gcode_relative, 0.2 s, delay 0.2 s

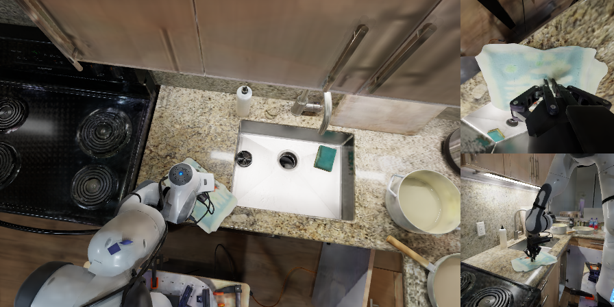R 453 -91 23, 0 0 -100, 54 84 0, 14. Camera 294 -253 1131, 30 3 -95, 12 -99 0

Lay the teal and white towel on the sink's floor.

G91 G1 X1.7 Y-7.0 Z33.9 A0.0 B0.0 C0.0 S0.0
